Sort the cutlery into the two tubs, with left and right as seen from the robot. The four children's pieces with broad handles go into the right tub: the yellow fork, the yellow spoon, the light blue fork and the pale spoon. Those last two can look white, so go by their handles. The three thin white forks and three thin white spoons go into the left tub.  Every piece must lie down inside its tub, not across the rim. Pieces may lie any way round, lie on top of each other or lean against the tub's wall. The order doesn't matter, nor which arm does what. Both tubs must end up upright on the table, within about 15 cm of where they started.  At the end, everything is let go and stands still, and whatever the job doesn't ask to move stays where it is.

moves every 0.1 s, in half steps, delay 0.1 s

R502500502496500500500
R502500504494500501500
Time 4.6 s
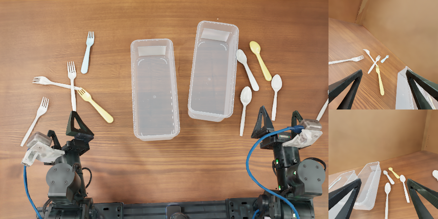C573 R579675302502510599597525496095 L440682295470520593574443536094

R509502513478500498500
R518496522464500498500
R526480535447498498500
R529466545439494496500
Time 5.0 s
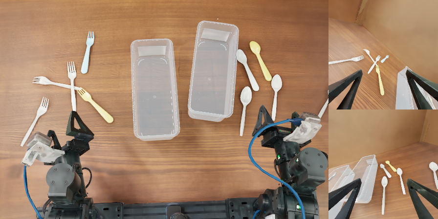C573 R582681304504530595596525488095 L440682295470520593574443536094

R530462555431490495495
R535462561429488493495
R539470566433488493485
R544482570433490491488
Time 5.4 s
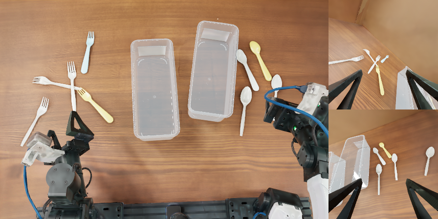C573 R587682310500573568596519480087 L440682295470520593574443536094

R548516569431490491482
R554540571430492489487
R551568565437492491482
R548586559443492490488
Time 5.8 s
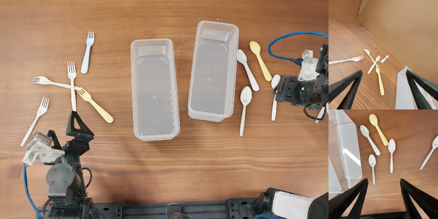C573 R592690318496597525597510478063 L440682295470520593574443536094

R539592546461494492482
R532592537475496493487
R523572526489496493493
R519558526499498492500
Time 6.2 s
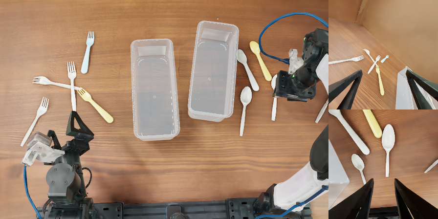C573 R596707322496600498598503479042 L440682295470520593574443536094

R514532519503498494500
R509524505
R506518497
R506516499
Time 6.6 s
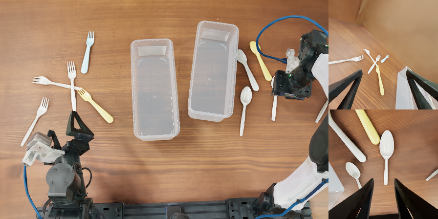C573 R597712325498600501598502479041 L440682295470520593574443536094

R506514499
R506514499
R504514500
R504512500
R504510500
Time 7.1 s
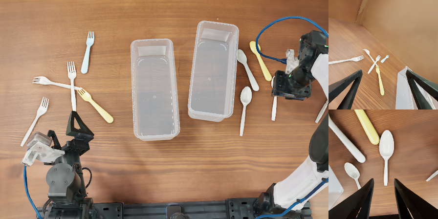C573 R598713325498600500598502479041 L440682295470520593574443536094

R504506500
hold
hold
hold
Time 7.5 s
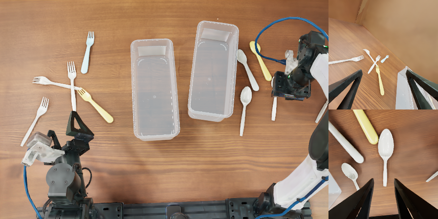C573 R598714325499600499598501480041 L440682295470520593574443536094

hold
R500512502 L500500502
R502524502 L500500502496500498500
R506530501 L505500510486500497500
R508528501 L508496515479500494500
R508526501 L511478525471500491500
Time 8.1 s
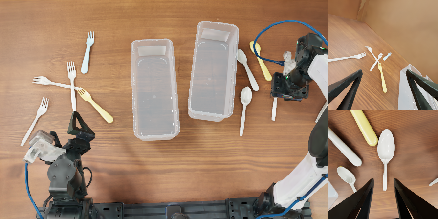C573 R598717325499600500598501481041 L440687296471529591574446541094

R510528499 L510462533469498489500
R508528497 L512468537463500488500
R506528495 L514478539458500486500
R504524496498502500491 L519490542458502484500
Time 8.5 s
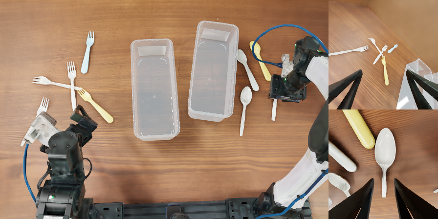C573 R599722326499600500598501481041 L442687299473554580572456554094

R504522496498502500491 L521496548460502484500
R504514498500502500486 L523510548460504482489
R504508498500502500490 L523520548458504482489
R504504496500502500485 L525522550460504480486
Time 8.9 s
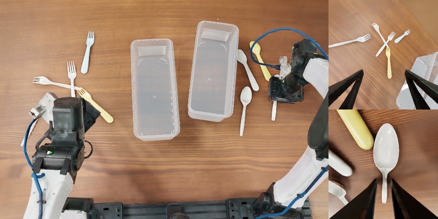C573 R599725326499600500598501481026 L445693304478579558570472565087

R506504495498502500489 L521526550460504480491
R505502493498502498482 L521528550460504480486
R507502493498502498487 L522528552458504480490
R503498494498502498494 L522530552458504480486
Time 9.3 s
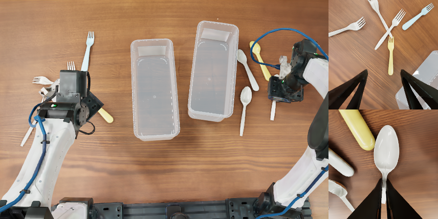C573 R599725326498600500598502481008 L448701310486594530570487570068

R502492496498502498494 L520532554460504480491
R502462496498502498494 L517534548468504481487
R502432498 L515534545474504483490
R503384508 L510532533485504488488
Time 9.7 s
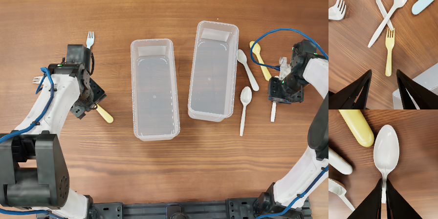C573 R598725323498600496598501481008 L451709316495600504570500571051

R506338536516502496494 L507532527493502491492
R491312551526500495494 L502522520499502494500
R475314549526500495494 L500514520
R432352537522496498494 L498504520506500497500
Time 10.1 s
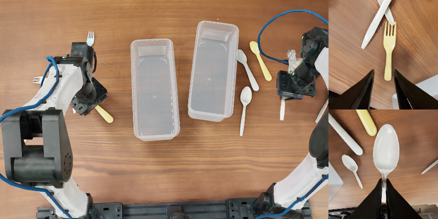C573 R598706322498600491598500481008 L452716317498600496571504570041

R391384536522494500494 L497500514
R356420527518492502494 L497500512
R344438525519496504494 L497500510
R337450519519498506494 L497500510
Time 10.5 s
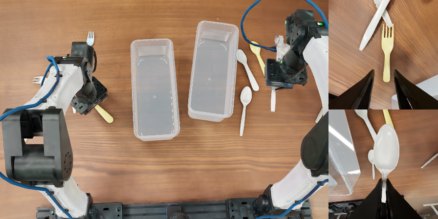C573 R582694324501600494599498488008 L452716317498600497571503570041

R333452518517498506494 L497500510
R331452518517500508494 L499500508
R331456518515500510494 L499498510
R330472512509500509494 L501496508
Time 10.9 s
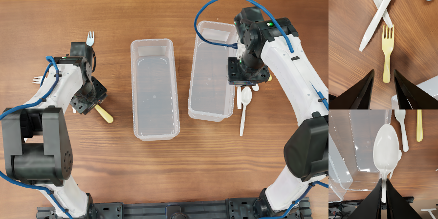C573 R556691326501600499600499496008 L451717318499600497571503571041

R330480508507500509494 L501494508
R328480508507500509494 L501496506
R328478506507500509494 L501496506
R332482506507500509494
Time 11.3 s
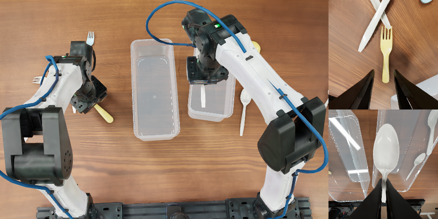C573 R530691327501600501600499502008 L451716319499600498571502571041

R335488503507500509494
R365490502505500510494
R390490502505502510494
R428484502505502510494
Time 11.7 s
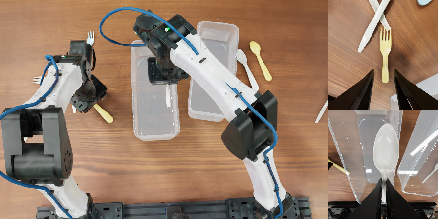C573 R507693328500600501600500506008 L451716319499600499571502571041

R452480501505504510494
R470476497505502508494
R475476495505502508494
R477478492503500508494
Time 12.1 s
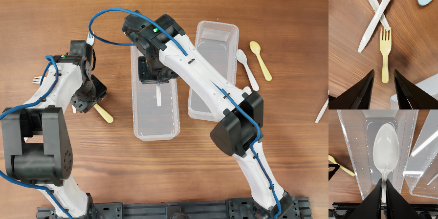C573 R502693329499600502600500505008 L451716319499600499571502571041

R477480492503500506494
R477480492503500506494
R479484494503500506494
R487492495
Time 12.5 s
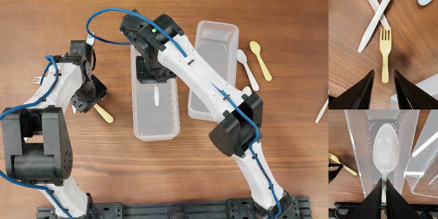C573 R500691328498600504600502505008 L451716319499600499571502571041

R496496496
R498496498
R498496498
hold
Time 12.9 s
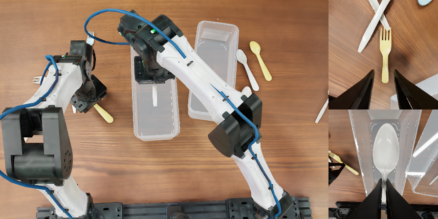C573 R499691328497600504600502505008 L451716319499600499571502571041

hold
hold
hold
R504532498 L505506493
R506564495 L511512487
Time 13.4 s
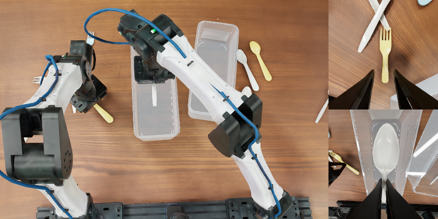C573 R498691328496600504600503505008 L451716319499600499571502571041

R514600484494500497494 L514524482
R518604480493500495494 L515536474
R514588484 L513542470494498499500
R511576489496500496494 L509542473492498499500
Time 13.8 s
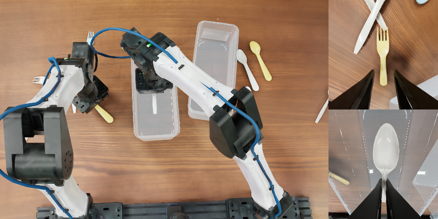C573 R499711327499600501600501505008 L453718320499600501571500570041

R509556491 L505540475492498499492
R507550493496500496494 L505538475492498499492
R513556489493500495494 L505530475494498501486
R515558486493500493494 L505522475494498501489
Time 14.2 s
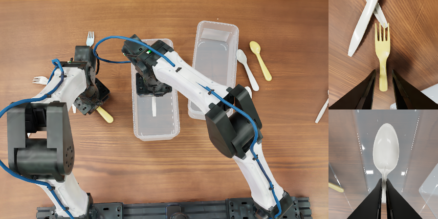C573 R498717328498600502600502505008 L453722319499600501571500570031

R515548486493500495494 L505516475494498501485
R513540489495500494494 L505514475494498499489
R513532489495500494528 L504514477494498499483
R513528489495500494528 L504514477494498499487
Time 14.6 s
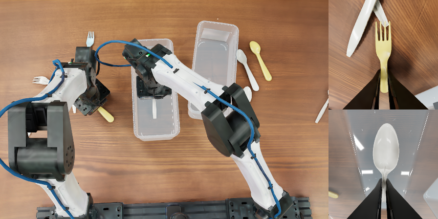C573 R499721327498600501600502505012 L453723319499600501571500571014

R509508493495500494518 L499506486494498501488
R506488497 L491500495494498501488
R502458502500500498500 L491482495494498501488
R497432508 L494464499
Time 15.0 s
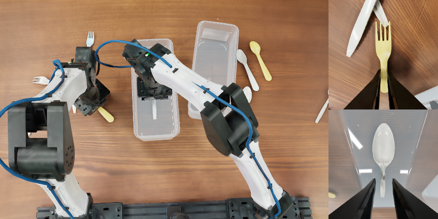C573 R499721326500600499600500505034 L453723319499600500571501571013

R497394508506500503500 L495434509
R495360511509500507500 L496408523508500499490
R492344515513500511500 L495388529514500499490
R494344515518500514500 L495376531516500500490
